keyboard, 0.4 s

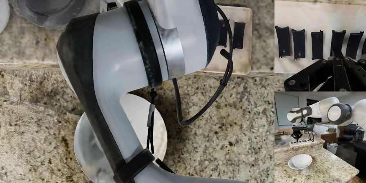R 5 657 212, 0 100 7, -100 0 4, 2. Camera 803, -1 99 12, 100 1 0

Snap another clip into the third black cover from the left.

> a2 r19 s12 q1 z16
